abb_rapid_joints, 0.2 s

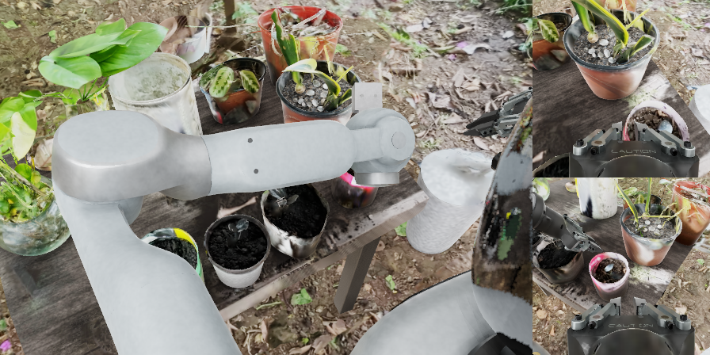R joints -152 19 123 119 64 -38 -39, 394 -345 253, 52 42 -74, 63 -77 0, 18. L joints 148 83 -106 -99 -136 6 -67, 505 -163 151, 56 -23 -79, -37 -93 1, 17. Camera 5 201 863, 56 -22 -80, -37 -93 0
T_ROB_R: MoveAbsJ [-152.4,18.7,122.6,118.8,63.7,-37.6,-38.8], vmax, fine, tool0;
T_ROB_R: g_MoveTo 17.9;
T_ROB_L: MoveAbsJ [147.8,82.6,-106.4,-98.7,-136.2,6.5,-67.2], vmax, fine, tool0;
T_ROB_L: g_MoveTo 17.5;

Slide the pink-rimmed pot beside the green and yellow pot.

T_ROB_L: MoveAbsJ [148.0,82.9,-106.1,-98.7,-135.6,5.5,-67.5], vmax, fine, tool0;
T_ROB_L: g_MoveTo 24.3;
